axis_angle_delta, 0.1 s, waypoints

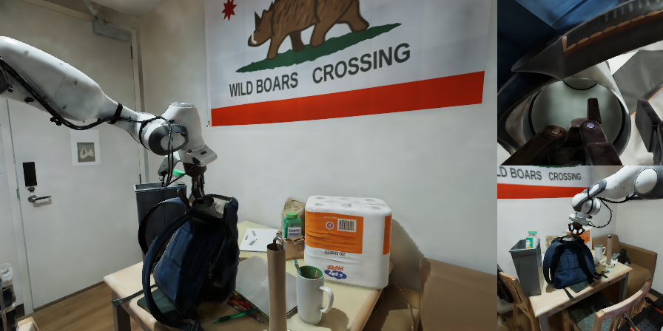R 745 72 356, 33 24 -91, 64 65 40, 32. Camera 220 -627 567, 74 66 -11, 66 -75 -2

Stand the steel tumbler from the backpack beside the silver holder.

position: 1.2 0.3 -0.9; rotation: -0.01 -1.00 0.01 2.0; gripper: 0.0
